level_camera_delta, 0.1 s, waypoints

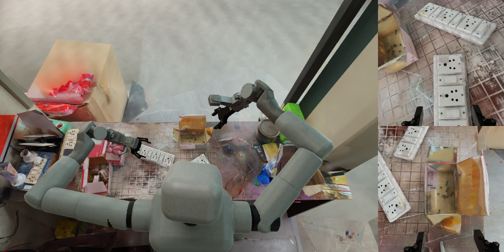R 127 966 596, -54 84 -3, -7 -2 100, 69. L -227 1065 484, 70 71 -4, -33 28 -90, 69. Camera 1182, 0 86 51, 100 0 0

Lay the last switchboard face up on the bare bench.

done
